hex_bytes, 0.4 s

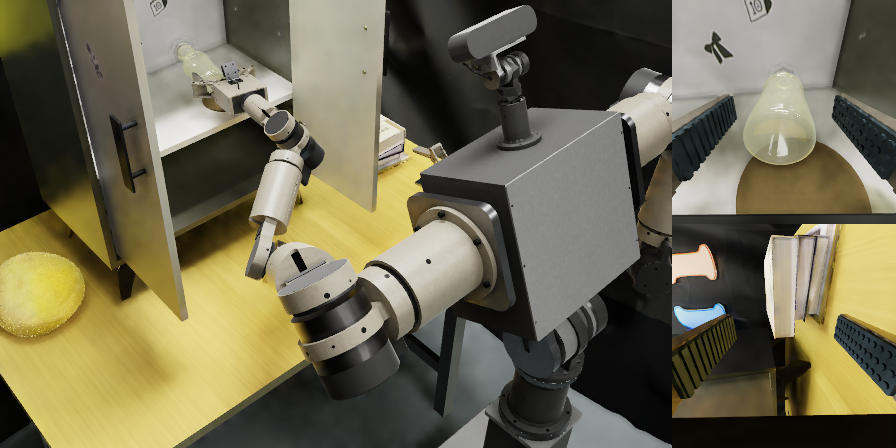R 185 1128 1534, -65 17 74, 12 98 -13, 76. L -258 876 1518, -50 14 85, 86 0 51, 75. Base. Camera 1248, 0 65 76, 100 0 0

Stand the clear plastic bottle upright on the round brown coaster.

8008008008008008000007A77FB8487FF7EA7FF018800800800
